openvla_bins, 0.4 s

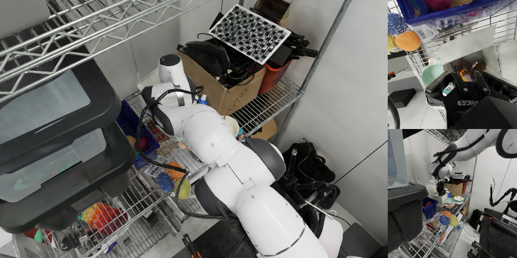R -81 -47 1192, -1 52 86, -42 -78 47, 39. Camera 1098, 1 -53 -85

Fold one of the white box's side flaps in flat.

127 108 96 132 119 111 113
